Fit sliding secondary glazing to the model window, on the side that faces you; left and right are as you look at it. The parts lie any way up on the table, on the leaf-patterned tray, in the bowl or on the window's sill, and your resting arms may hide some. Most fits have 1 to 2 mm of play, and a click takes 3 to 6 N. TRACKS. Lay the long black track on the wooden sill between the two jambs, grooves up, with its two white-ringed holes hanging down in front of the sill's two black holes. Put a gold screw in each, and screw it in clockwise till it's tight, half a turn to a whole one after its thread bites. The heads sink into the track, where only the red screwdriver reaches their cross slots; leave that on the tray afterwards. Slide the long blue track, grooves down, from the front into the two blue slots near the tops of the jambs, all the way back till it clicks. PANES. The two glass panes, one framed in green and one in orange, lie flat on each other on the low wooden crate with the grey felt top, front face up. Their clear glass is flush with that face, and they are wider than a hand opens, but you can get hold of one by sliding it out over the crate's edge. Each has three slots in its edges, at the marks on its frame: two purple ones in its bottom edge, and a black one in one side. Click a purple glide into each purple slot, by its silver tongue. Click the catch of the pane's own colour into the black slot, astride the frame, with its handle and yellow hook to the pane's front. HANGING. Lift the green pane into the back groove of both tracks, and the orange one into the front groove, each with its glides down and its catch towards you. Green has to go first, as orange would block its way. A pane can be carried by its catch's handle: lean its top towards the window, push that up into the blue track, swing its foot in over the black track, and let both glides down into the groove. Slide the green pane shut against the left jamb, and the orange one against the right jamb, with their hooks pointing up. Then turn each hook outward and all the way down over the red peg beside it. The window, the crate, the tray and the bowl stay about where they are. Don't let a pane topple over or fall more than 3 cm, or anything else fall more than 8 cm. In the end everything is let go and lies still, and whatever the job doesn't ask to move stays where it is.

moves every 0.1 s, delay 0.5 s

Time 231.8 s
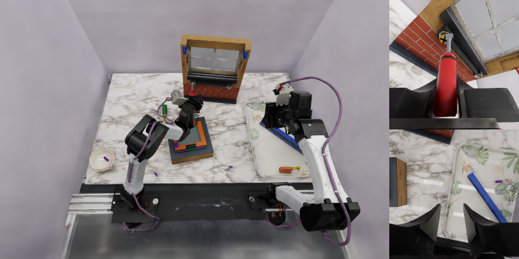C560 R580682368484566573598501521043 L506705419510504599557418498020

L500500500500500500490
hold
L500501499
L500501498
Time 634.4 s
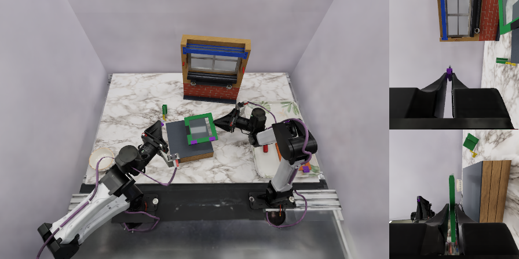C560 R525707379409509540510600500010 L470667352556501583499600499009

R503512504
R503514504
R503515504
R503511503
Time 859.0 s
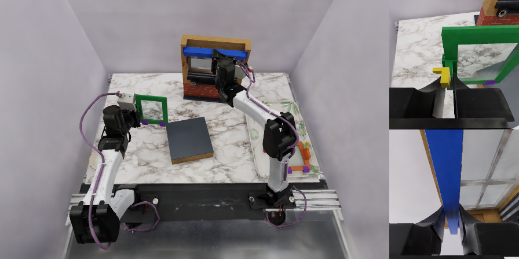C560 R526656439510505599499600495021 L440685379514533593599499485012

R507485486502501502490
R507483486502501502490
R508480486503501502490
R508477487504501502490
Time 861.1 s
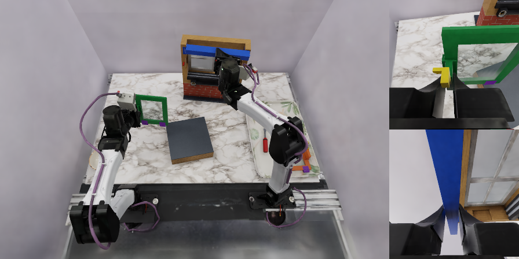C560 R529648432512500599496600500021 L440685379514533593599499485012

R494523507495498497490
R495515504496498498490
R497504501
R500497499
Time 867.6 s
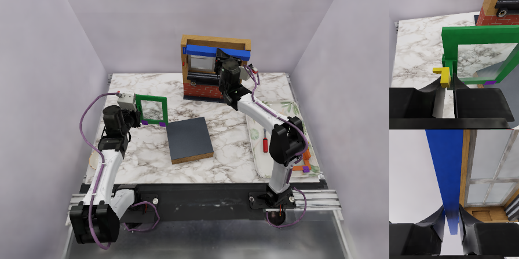C560 R529651433511501599497600499021 L440685379514533593599499485012

hold
R499498499
R498498499500499501490
R498499499
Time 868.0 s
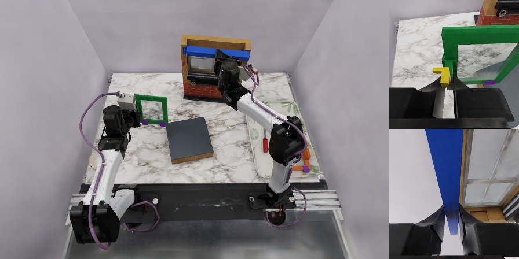C560 R529652433512503599498600498021 L440685379514533593599499485012

R499499499
R498499499
R498499499
R498499499
R499499499
R499498499
R499498499
R499498499
R499498499
R500498499
R500498499
hold
hold
R500498499
hold
R499498499
hold
hold
R499498499
R498497499
R499498499
R500498499
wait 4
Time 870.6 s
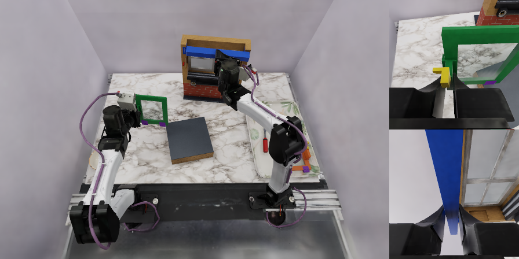C560 R529652433511503599498600497021 L440685379514533593599499485012

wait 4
R500500501499500500490
R500502501
R499503502
R499503502
R499504502499500500490
R499506503
R498507503
R498508504498500499490
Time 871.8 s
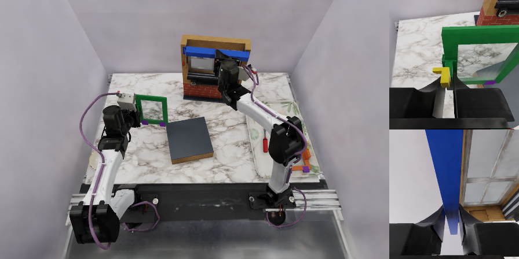C560 R528652433511503599498600497021 L440685379514533593599499485012

R498510504
R498511505
R497512505
R497513506
R497515506
R496516507497500498490
R496518507497500498490
R496519507497500498490
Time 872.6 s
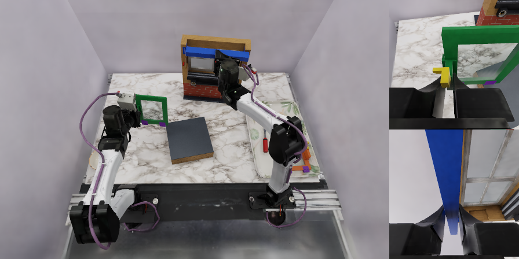C560 R528652433511504599498600496021 L440685379514533593599499485012

R496520508497500498490
R496522508496500498490
R496521508496500498490
R496520508497500498490
R496519508497500498490
R496518507497500498490
R497517507
R497515506
R498509504
R500502502
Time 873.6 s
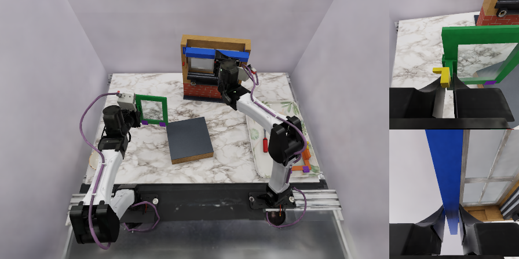C560 R528653433511505599498600496021 L440685379514533593599499485012

hold
R502499502
R504498503501501501490
R504497503
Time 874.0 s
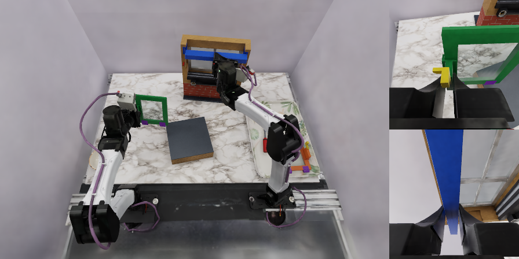C560 R527657435511507599500600493021 L440685379514533593599499485012

R502497502
R502496502
R502495502
R502495502
R502495502
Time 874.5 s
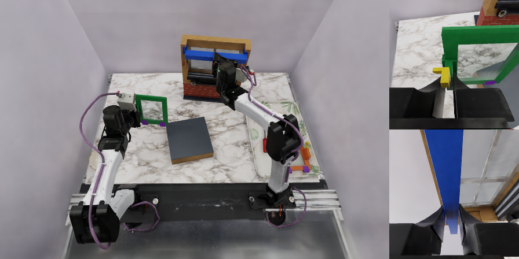C560 R527658435512507599500600493021 L440685379514533593599499485012

R502495502
R502495502
R502495502
R502496502
R502496502
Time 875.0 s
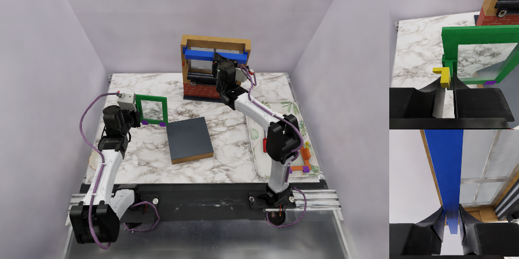C560 R527658435512508599500600492021 L440685379514533593599499485012

R502496502
R502496502
R502496502
R501493500
R500490499503499501490
R501488497503499502490
R501486496503499502490
R501483495504499502490
R502481493504499503490
R502479492505499503490
R503476491505499503490
R503474490505499503490
R504472488506499504490
R504469487506499504490
R505467486507499504490
R505467486506499504490
R505467486506499504490
R505469486506499504490
R505471487506500504490
R506472488506500504490
R506475489505500503490
R504484492503500502490
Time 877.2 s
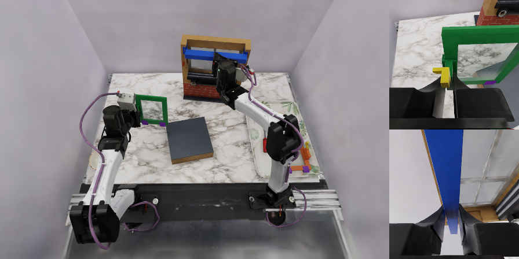C560 R527657435511507599499600493021 L440685379514533593599499485012

R501499496
R499512501
R498519504496501498490
R498516504496501498490
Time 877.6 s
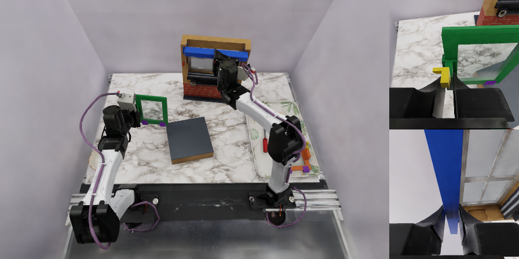C560 R528651433510504599497600496021 L440685379514533593599499485012

R498512504497500498490
R498512504497500498490
R499511504497500498490
R497511503
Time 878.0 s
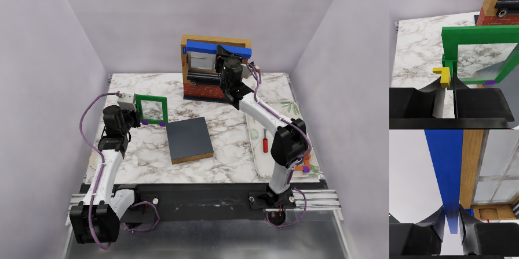C560 R529645431510500599494600501021 L440685379514533593599499485012

R498509503
R498507503
R499503502
hold
R500496499
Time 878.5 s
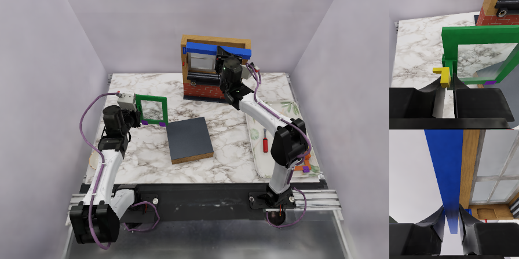C560 R529646431510501599495600500021 L440685379514533593599499485012

R500495499
R500495499
R500495499
R500495499
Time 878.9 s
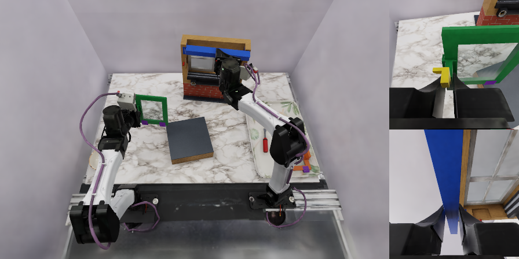C560 R529650432510504599497600497021 L440685379514533593599499485012

R501495499
R501495500
R501495500
R500495499
R500495499
R499498500502500501490
R498500501503500500490
R496503502504500499490
R495508503504500498490
R495515504503500497490
R494522504501500496490
R494523504500500496490
R493523503500500495490
R493521503500500495490
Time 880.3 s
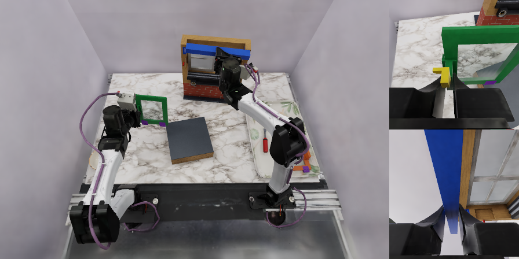C560 R529647432510500599495600501021 L440685379514533593599499485012

R493519502500500496490
R494519501499500496490
R494518500498500496490
R495518500498500496490
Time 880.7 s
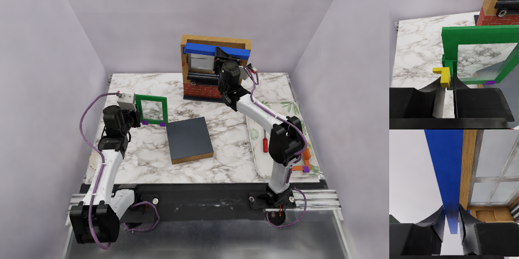C560 R528648433510496599495600504021 L440685379514533593599499485012

R496517500497500497490
R496517500497500497490
R496517501497500497490
R497512501498500498490
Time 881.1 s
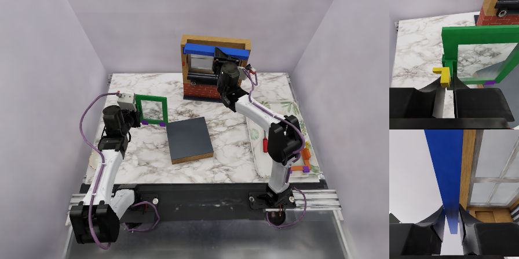C560 R527649433510494599496600506021 L440685379514533593599499485012

R499507501
hold
R502496500
R502496500
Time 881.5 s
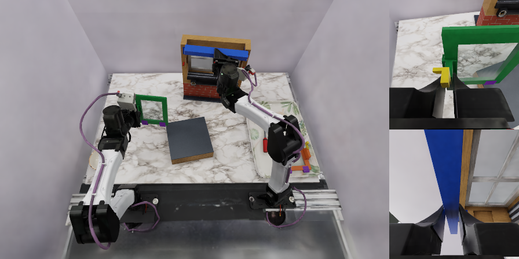C560 R527651433510494599498600506021 L440685379514533593599499485012

R501497499
R501497500
R501497500
R501498500
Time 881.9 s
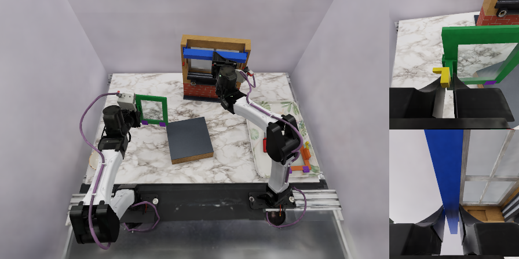C560 R526655433510496599500600504021 L440685379514533593599499485012

R501497500
R501498500
R501498500
R501498500
R501498500
R501498500
R501498499
R500498499
R500498499
hold
R501498500
R501498500
R500498499
R500498499
R501498502
R504498505500501500490
R503498506
R501497506
R501498508
R501499509
R501503509
R500507508
R499511508
R499512508497500498490
R499511506497500498490
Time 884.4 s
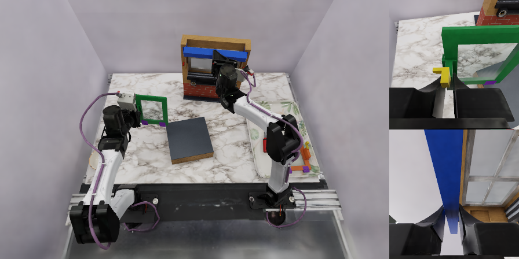C560 R526652434510495599498600506021 L440685379514533593599499485012

R500507504
R501506504
R501506503
R501506503
